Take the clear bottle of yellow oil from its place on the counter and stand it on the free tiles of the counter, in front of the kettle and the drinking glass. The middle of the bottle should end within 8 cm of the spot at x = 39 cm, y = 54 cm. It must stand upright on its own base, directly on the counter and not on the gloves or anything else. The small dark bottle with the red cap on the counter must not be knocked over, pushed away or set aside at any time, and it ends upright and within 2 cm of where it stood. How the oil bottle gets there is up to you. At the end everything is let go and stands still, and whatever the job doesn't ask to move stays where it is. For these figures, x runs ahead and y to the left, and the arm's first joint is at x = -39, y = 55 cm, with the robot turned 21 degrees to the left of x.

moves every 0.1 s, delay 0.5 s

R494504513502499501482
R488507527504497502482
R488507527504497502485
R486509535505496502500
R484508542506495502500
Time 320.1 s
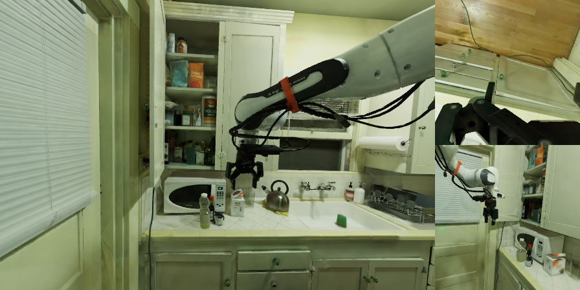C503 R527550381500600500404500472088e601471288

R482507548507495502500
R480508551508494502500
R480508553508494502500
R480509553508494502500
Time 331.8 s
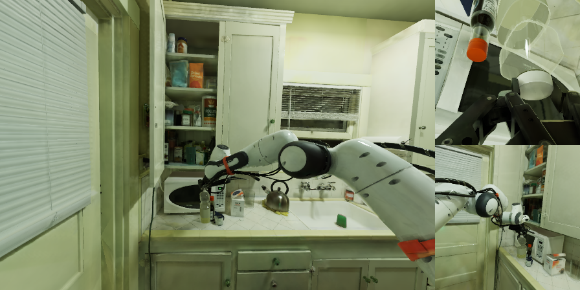C503 R481584475471585544417500444040e570512352

R544486489498508498490
R545495493497508498490
R546499496498508499490
R549499499498509500490
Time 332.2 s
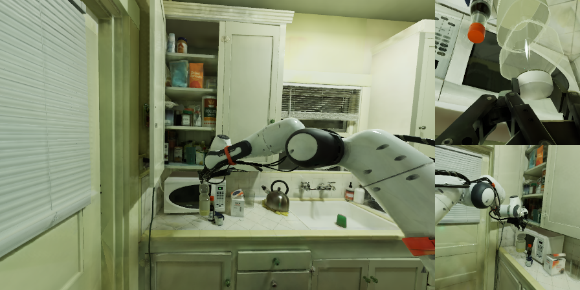C503 R483567470472584546415500448040e573503347

R540498500499507500490
R540499502500507500490
R541500503500507501490
R545502504500507501490
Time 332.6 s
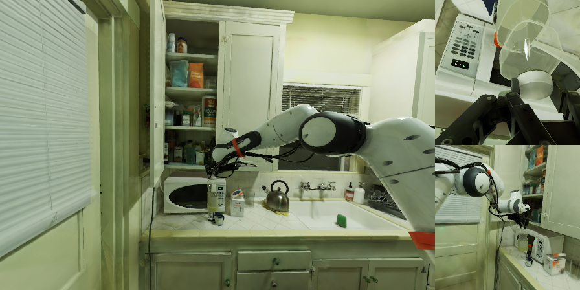C503 R496563468476585546412501453040e578494341

R537501504500506500490
R539502505501505500490
R539503506501505500490
R543505507501505500490
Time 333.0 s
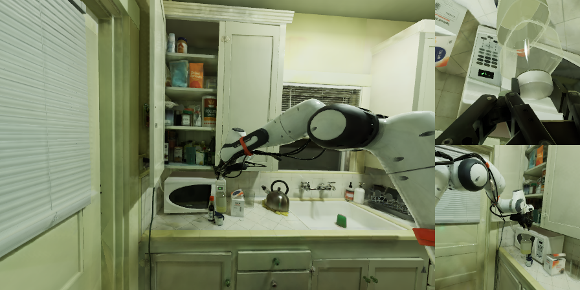C503 R509563469479586547409501458040e583490339

R536503506501505500490
R537504507501505500490
R537504507500505500490
R542506508500505500490
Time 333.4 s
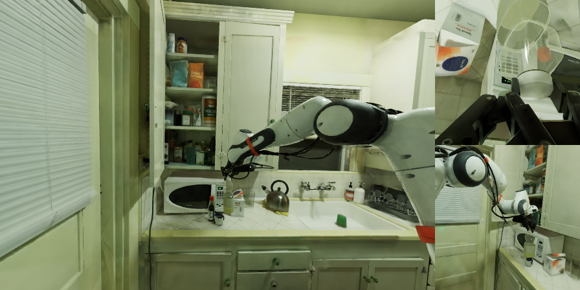C503 R521565471481586548407500463040e586488337

R534504508501504500490
R536505509501504500490
R537506509501504500490
R541507510501505500490
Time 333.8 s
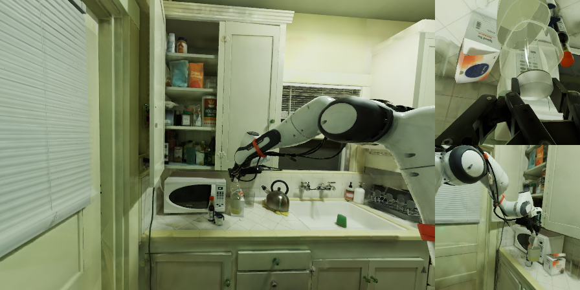C503 R533568473484586549405500468040e589486336

R533504509501504500490
R534505509501504500490
R535506510501504500490
R540507511501505500490
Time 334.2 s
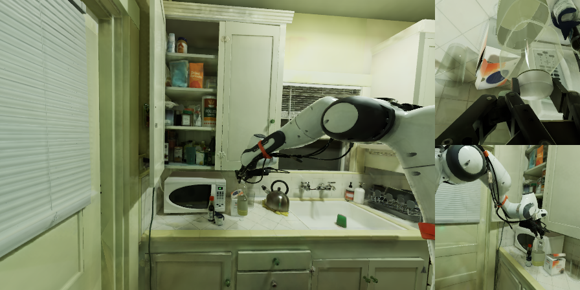C503 R545571475486586549404500473040e592486336

R533506510501504500490
R534507511501504500490
R535508512501504500490
R539511514501505500490
